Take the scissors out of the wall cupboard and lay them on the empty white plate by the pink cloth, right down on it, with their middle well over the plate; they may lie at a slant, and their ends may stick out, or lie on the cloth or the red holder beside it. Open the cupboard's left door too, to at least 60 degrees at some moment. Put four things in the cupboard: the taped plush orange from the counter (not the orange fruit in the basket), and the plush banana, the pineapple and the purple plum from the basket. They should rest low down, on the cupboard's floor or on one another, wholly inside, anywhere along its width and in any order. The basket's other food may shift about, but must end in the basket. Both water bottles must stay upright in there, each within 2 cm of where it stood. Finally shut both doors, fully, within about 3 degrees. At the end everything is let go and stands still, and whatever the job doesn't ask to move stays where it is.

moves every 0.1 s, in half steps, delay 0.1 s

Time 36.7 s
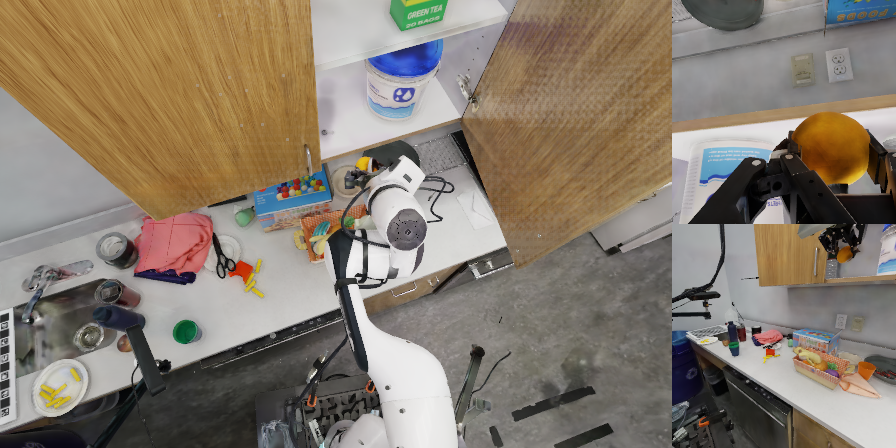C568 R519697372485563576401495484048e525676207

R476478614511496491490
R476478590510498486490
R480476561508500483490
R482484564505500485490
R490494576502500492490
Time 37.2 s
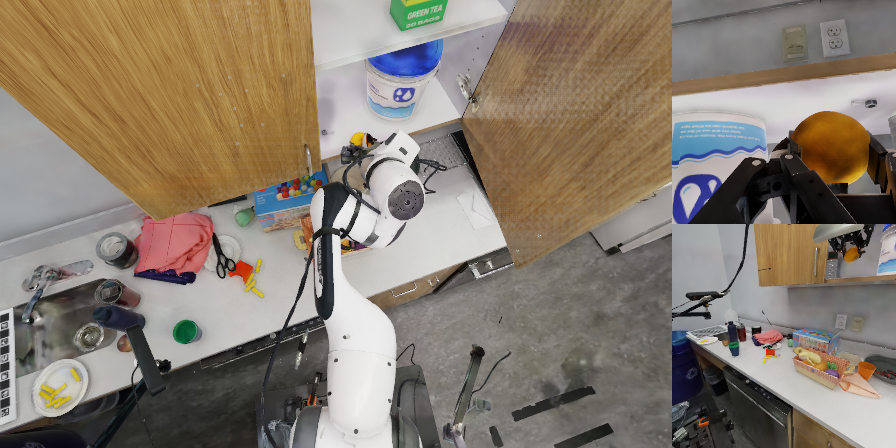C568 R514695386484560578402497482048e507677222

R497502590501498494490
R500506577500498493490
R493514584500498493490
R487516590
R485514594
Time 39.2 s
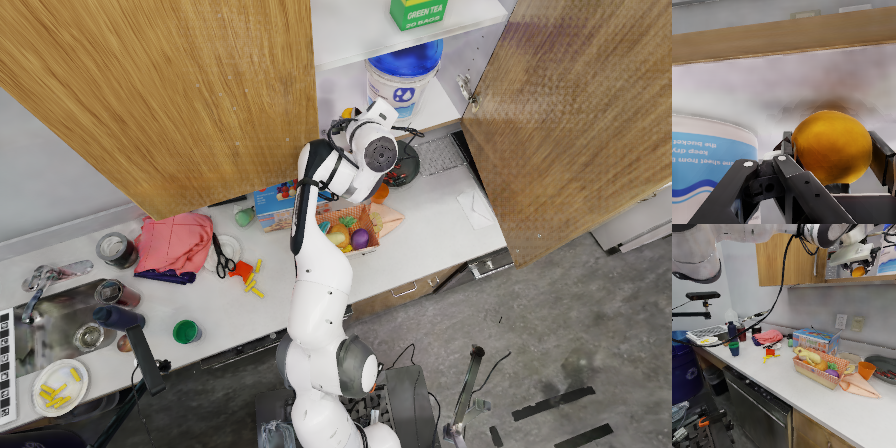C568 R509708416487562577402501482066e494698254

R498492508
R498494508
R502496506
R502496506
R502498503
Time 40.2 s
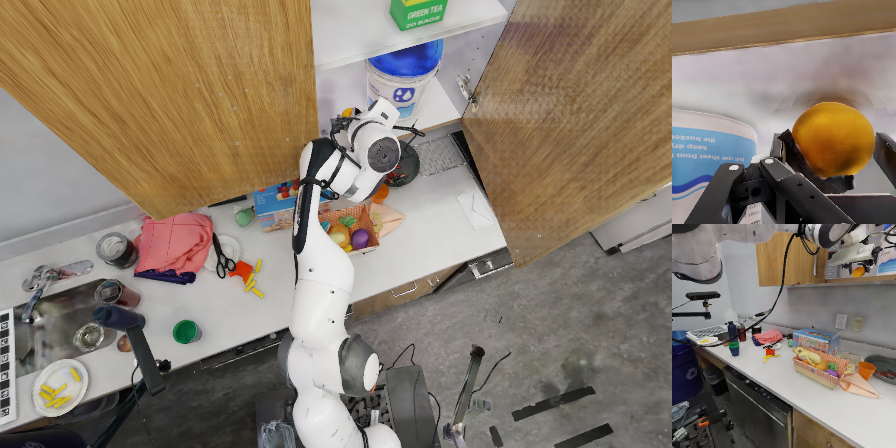C568 R509707417485560579402500481070e495698254

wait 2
R505472468
R512442435
R516432408
R517436388496496501500
R516452382492494503500
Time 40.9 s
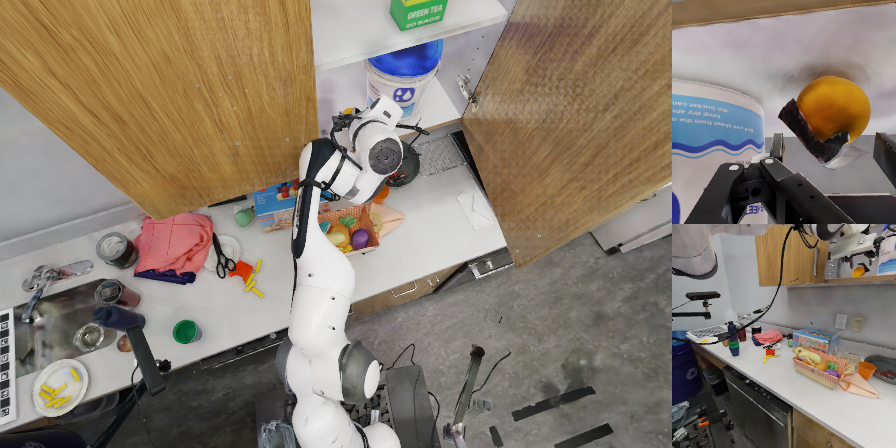C568 R512696412487558580402502482070e495694248

R517480376491490504500
R518502374491488504500
R516514375492486503500
R509522372493484504500
R501526370492480505500
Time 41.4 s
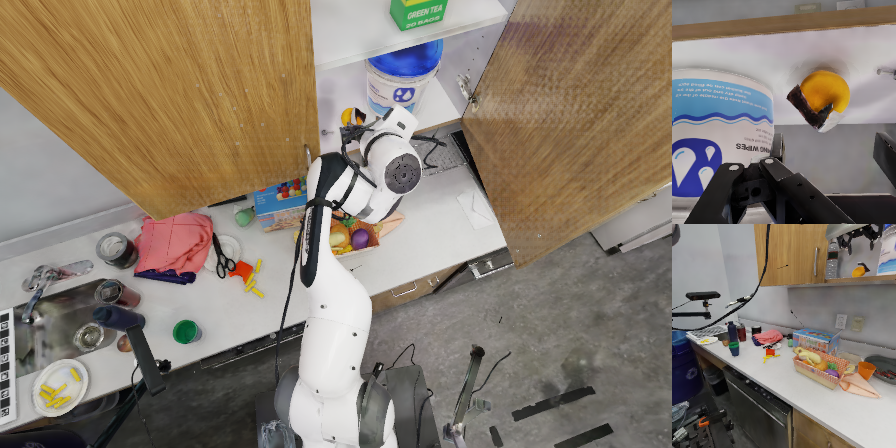C568 R517689394486559579402504479070e502682231

R494528370493478507500
R471528376493478512493
R446528382494478513493
R426524391496478512495
R411522405498480511492
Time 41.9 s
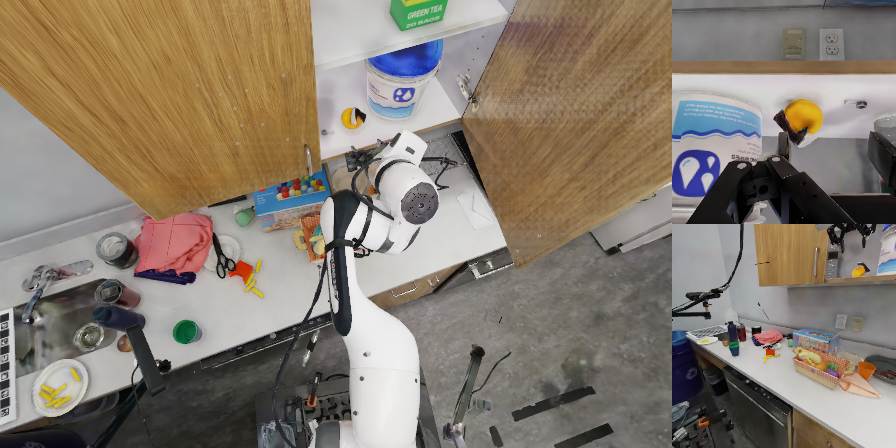C568 R514691377478561576405504469063e517675213

R407522417497484509492
R412524428497488507495
R415528436496490505493
R417528442495492503493
R425528448495492503495
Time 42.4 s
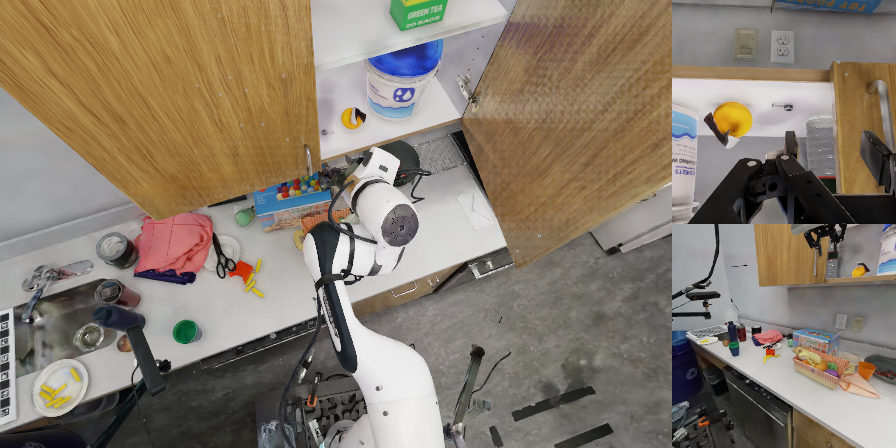C568 R497691367469560574408502460050e525675204

R434528476495494503500
R441530501
R454530528
R456530550
R474524548
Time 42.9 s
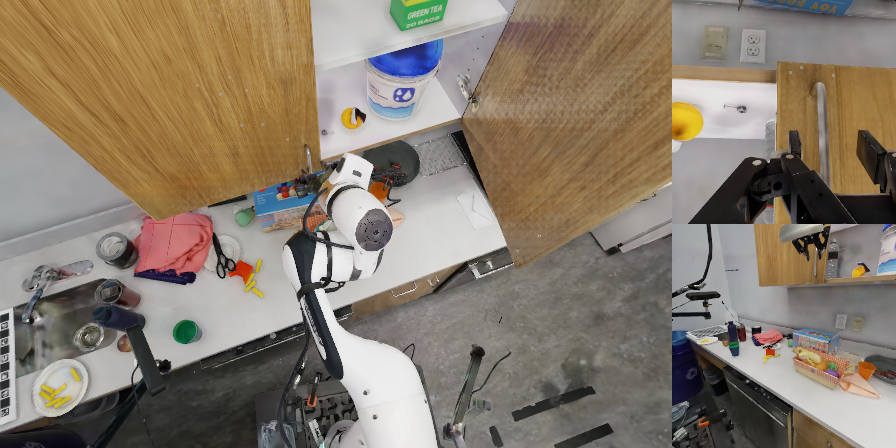C568 R482694366464561571411500455048e524675205

R491516537
R504508524
R509504511
R511502505497502499460
R509504503497500499460
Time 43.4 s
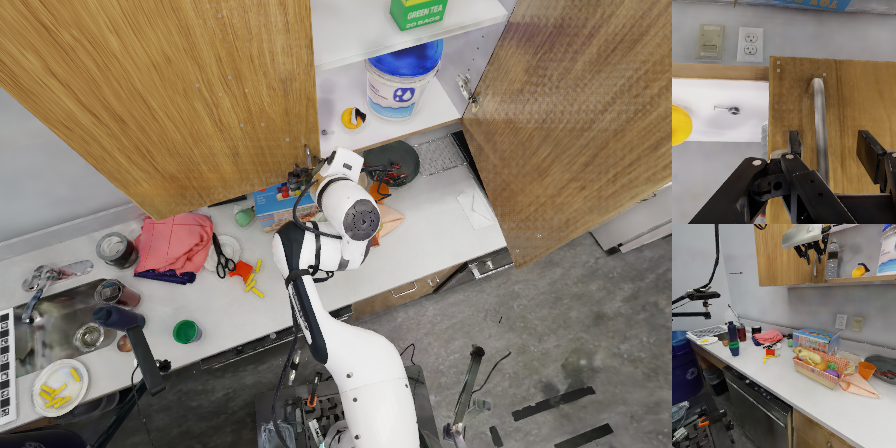C568 R480695370466561572410500457044e519675209

R506506501497500499460
R503508501497500499467
R499506498497500499477
R499506498497500499487
R498504497497500499491
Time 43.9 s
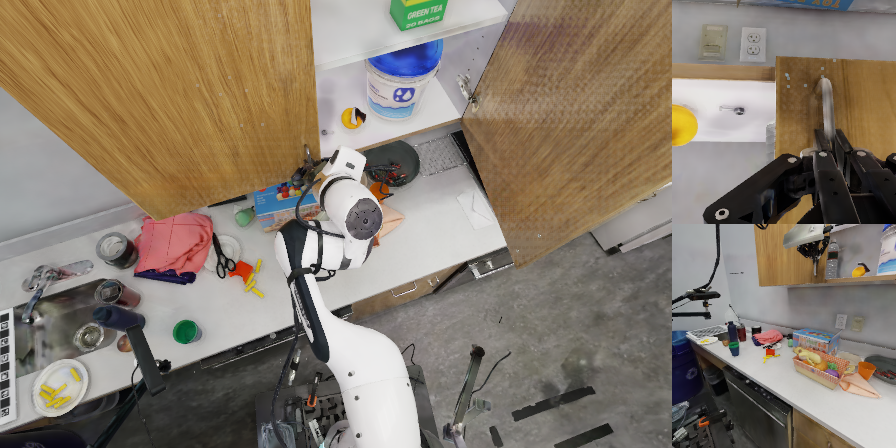C568 R481695371466561572410500457009e519675209

R498504497497500499491
R498504497497500499491
R499504498
R499504498
R499504498
R499504498
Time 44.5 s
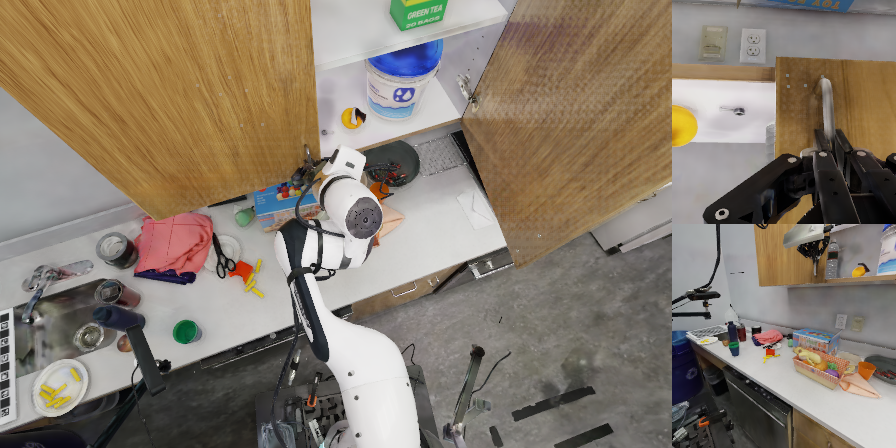C568 R481695371466561571410500457009e519675209

R505504468500504500491
R511504440500510500491
R518504411500514500491
R516504418501508504491
R514504405503508505491
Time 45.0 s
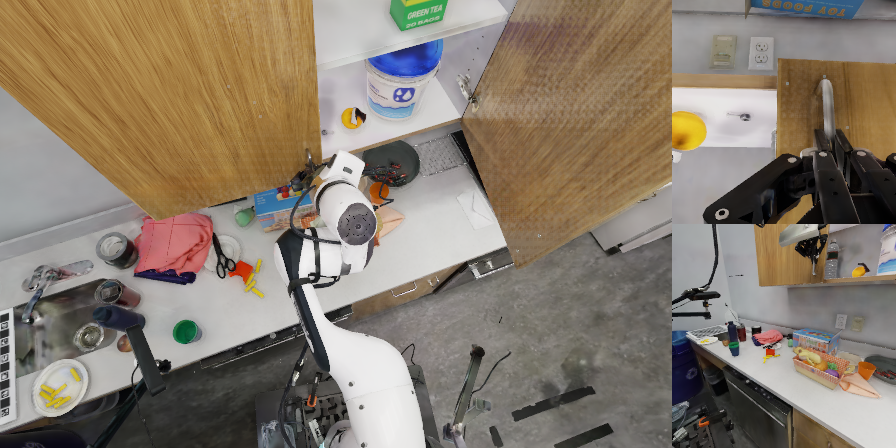C568 R483695365472563572407501463009e522675204

R513504396503510505491
R514504383504512502491
R508504404504508502491
R505504399506508501491
R502504394506510501491
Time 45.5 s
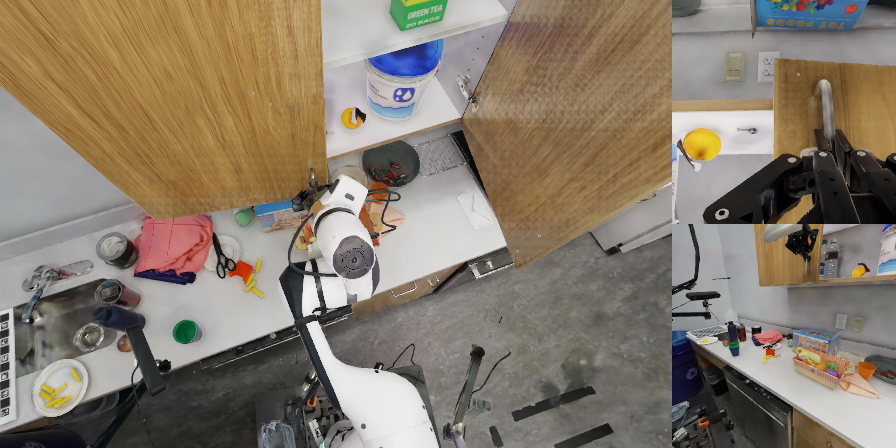C568 R485695353476564573405500469009e528675192

R501504382506512501491
R500504402506508501491
R494504396504508499491
R491504391504510499491
R490504382504514499491
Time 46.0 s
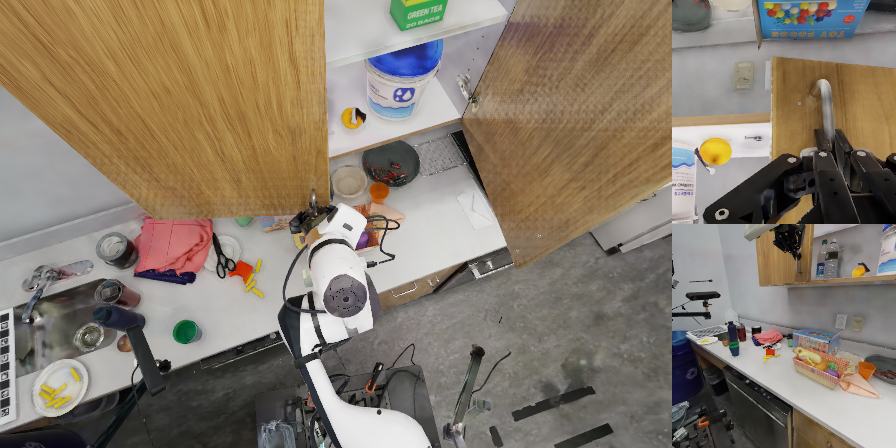C568 R486695338482563575403499477009e530678178

R490504404504510499491
R485504400504510499491
R481504398506512498491
R478504390506514498491
R480504411506510498491
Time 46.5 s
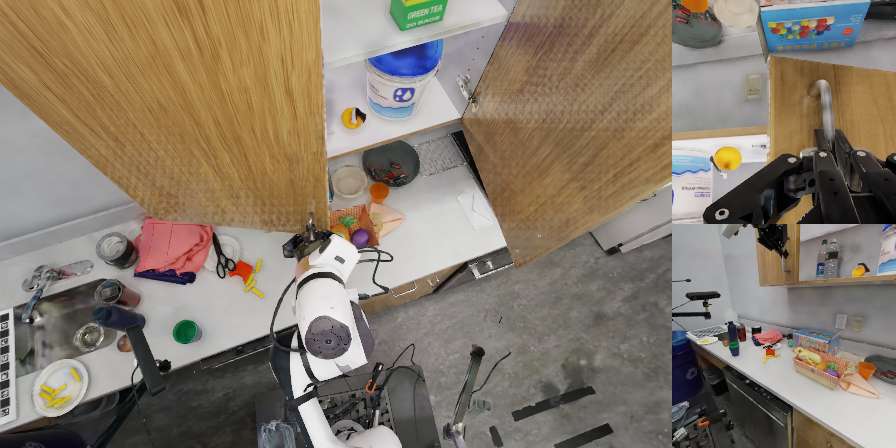C568 R484696324487564576401499484009e530682166

R476502408506510498491
R472502406506512498491
R467502399508514497491
R473502419508510497491
R468502418508510497491
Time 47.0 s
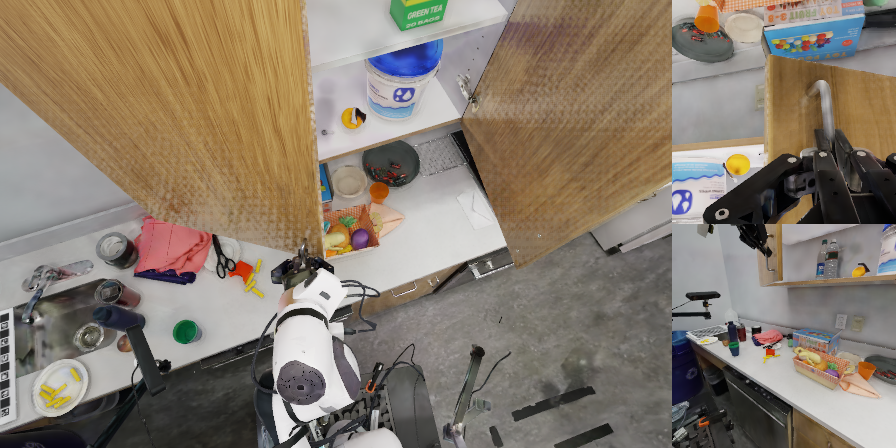C568 R480696308494564576400499493009e529688153

R464502416508512497491
R460502409508514497491
R467502428508512497491
R462502427509512499491
R459502426509512499491
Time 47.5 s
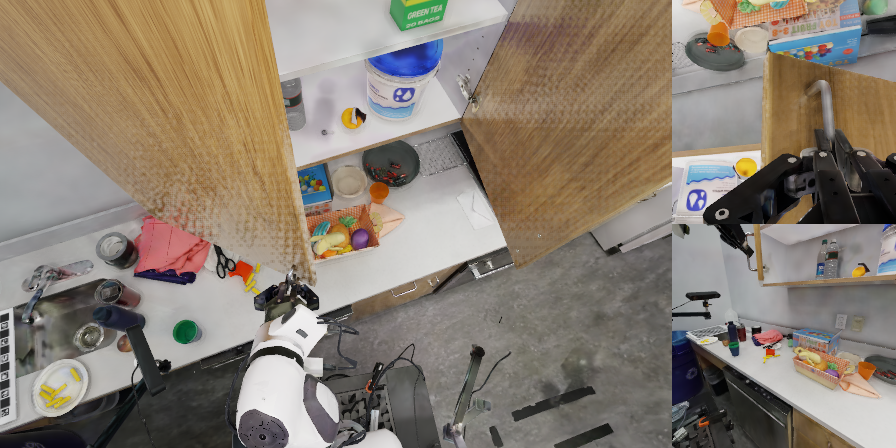C568 R474696295500564577400500500009e528694146

R452502419507514500491
R463502436507510500491
R458502436507510500491
R454502434504512499491
R448502429504516499491
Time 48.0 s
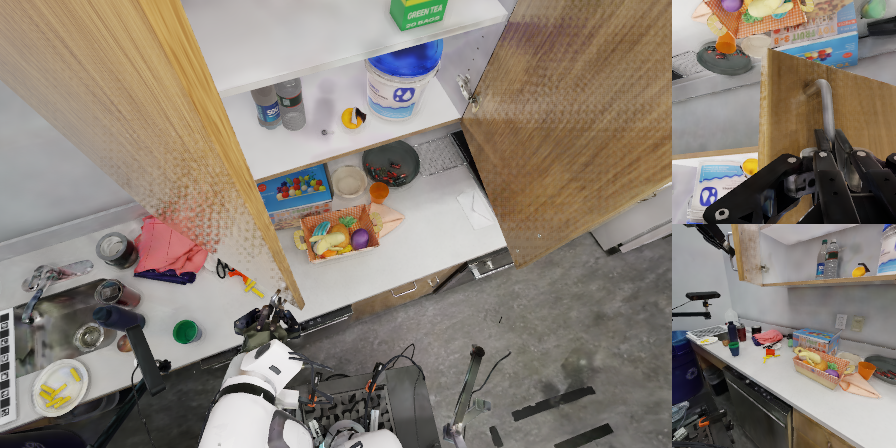C568 R466696282506563578400500508009e526699140

R458502444504512499491
R454502444504514499491
R451502444504514499491
R444502436502518499491
R455502450502514499491
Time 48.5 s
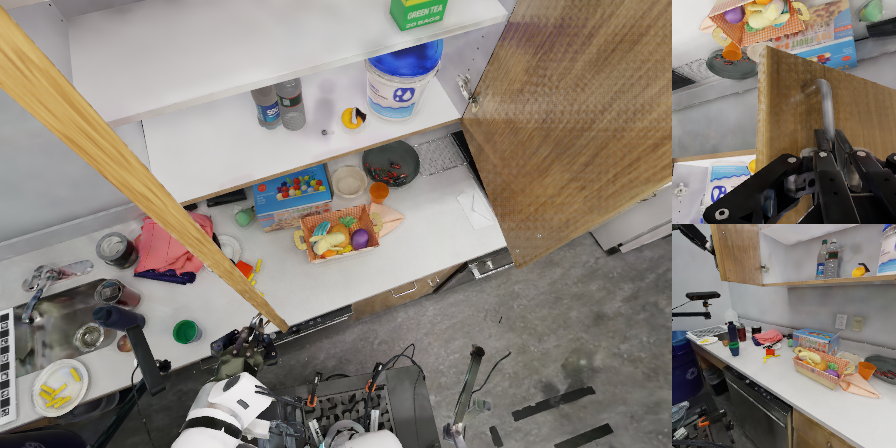C568 R457696271512562577401499516009e523701137

R451502451502514499491
R448502450502516499491
R438502442501518497491
R452502455501516497491
R443502454499516498491
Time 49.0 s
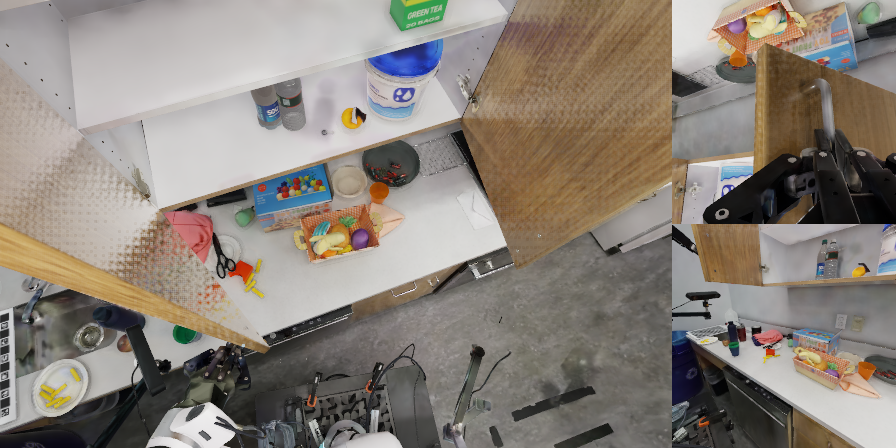C568 R447696262517561577402499522009e517702135

R439502454499516498491
R434502450499518498491
R443502456499514498491
R444502462499512498491
R452502467499512498491
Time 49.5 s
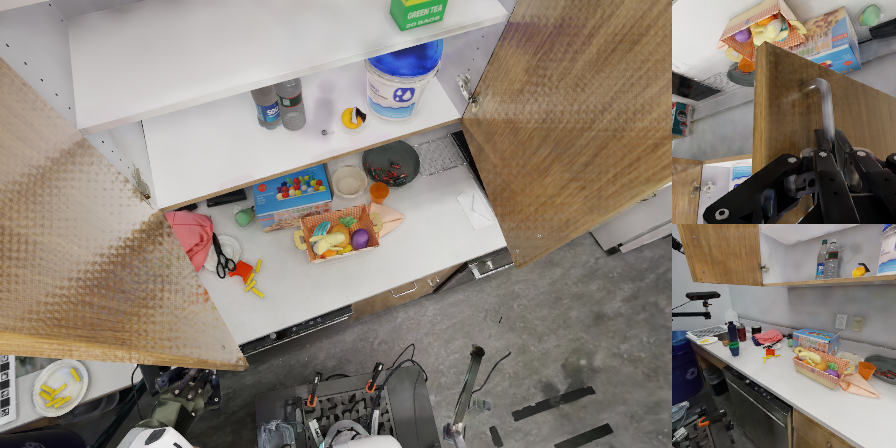C568 R436696254524561576405499530009e509700136

R454502470499512498491
R458502473499510498491
R462502475499508498491
R466502477499506498491
R470502479499506498491
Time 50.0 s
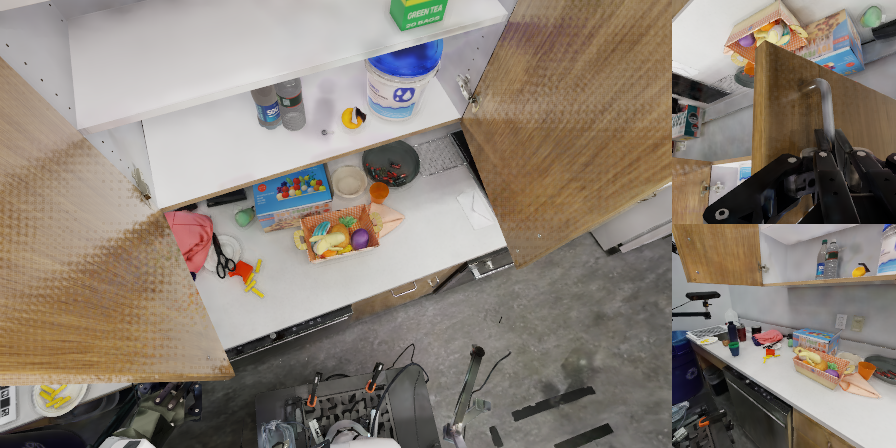C568 R430696251527561574406499535009e503699137

R471502478
R472502480
R471502478499504498491
R476502482499504498524
R480502484499504498524
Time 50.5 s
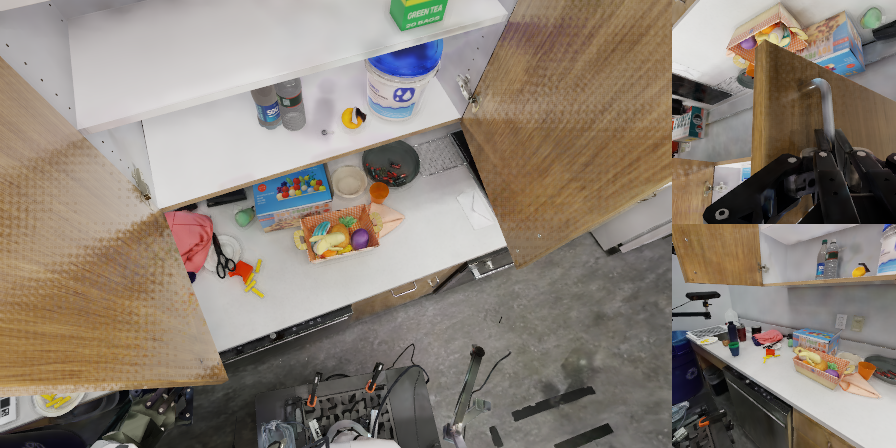C568 R427696250529561574407499537010e501699138

R484502487499502498524
R487502494500502500520
R486504504500502500510
R488506508
R489504509
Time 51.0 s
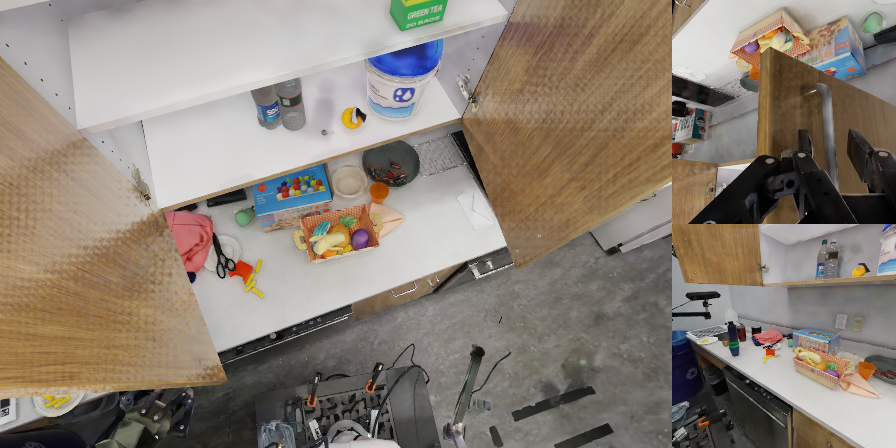C568 R426696247530562573407500538034e499699138

R494502509
R496498505
R499496503
R500496500
hold
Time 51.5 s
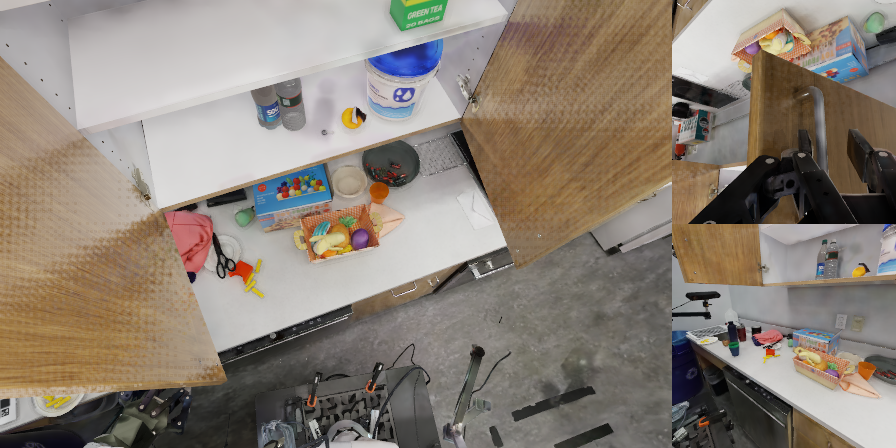C568 R425696248531562572408500539034e497699138

hold
hold
hold
hold
hold
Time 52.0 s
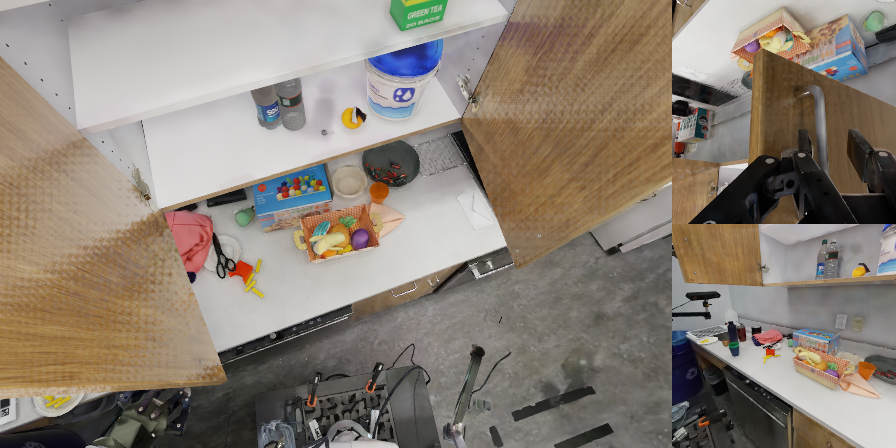C568 R425696247531561573408501539034e497700138

hold
hold
hold
hold
hold
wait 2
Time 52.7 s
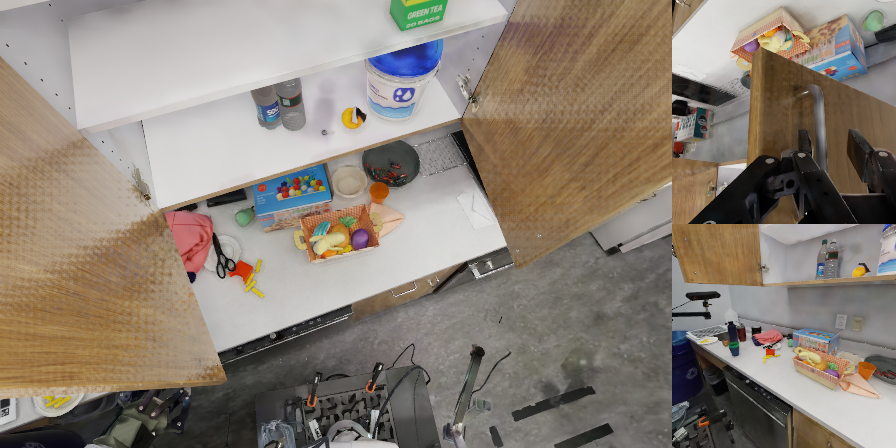C568 R425696248531561573408500538034e497700137

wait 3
R494502468
R488504438500498500500
R484504410
R491504420
R522510431497500499500
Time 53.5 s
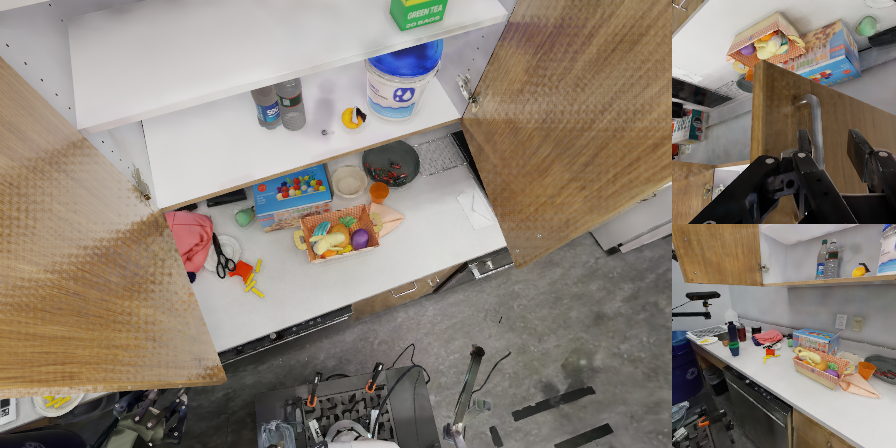C568 R423696241528561574406500535034e500702135

R553516446494498502500
R581524452489496502500
R574524463489496502500
R581528463489496502500
R586532467489494502500
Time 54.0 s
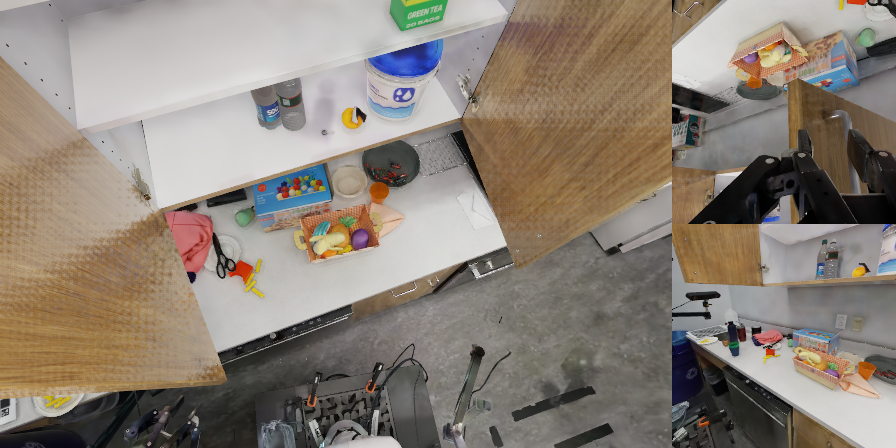C568 R431698234524564573405499532034e508706132

R596536468490494499500
R581532473492496498500
R578542487491498501500
R578552502491500504500
R585560516488502508500
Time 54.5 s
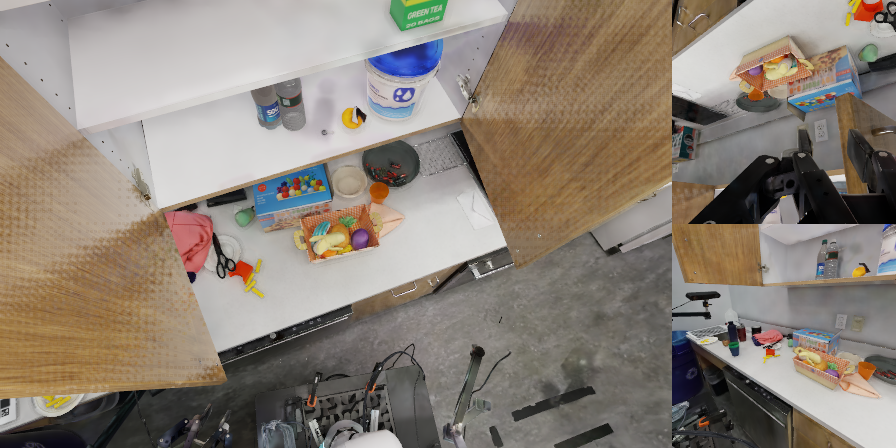C568 R445703231519568570404498529034e522712129

R565548515492500505500
R549550530494502509500
R539554544495502511500
R537562560494506513500
R529552548495506511500
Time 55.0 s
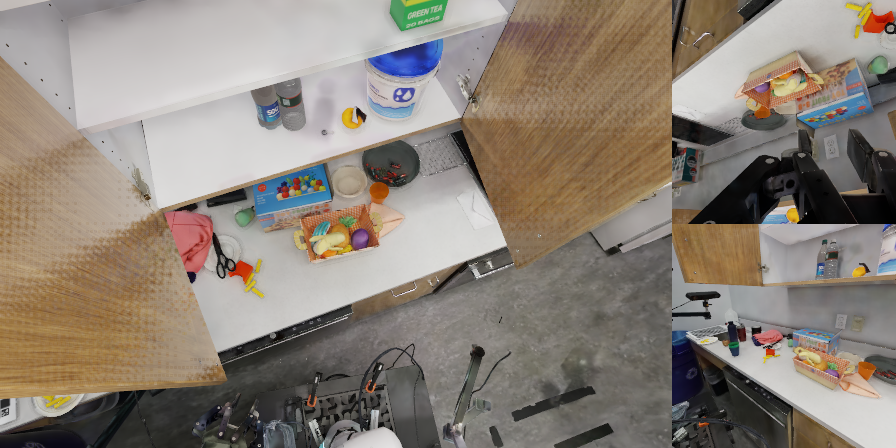C568 R455710237516573566405493530034e529716127

R528554551495506511500
R528554553494506513500
R531558561494508513500
R525548548495508511500
R526550550495510511500
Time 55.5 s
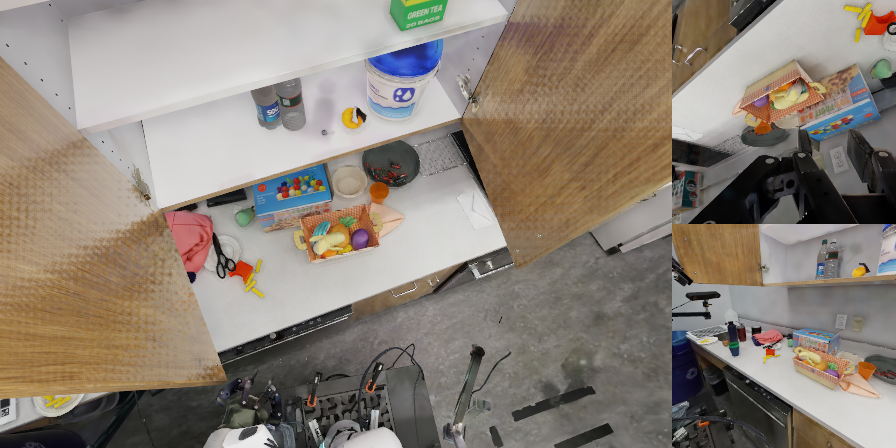C568 R461721249511577563407487533034e530717128

R526552555494510513500
R531558566494512516500
R527550552495512511500
R526552555493512512500
R523554557493510512500
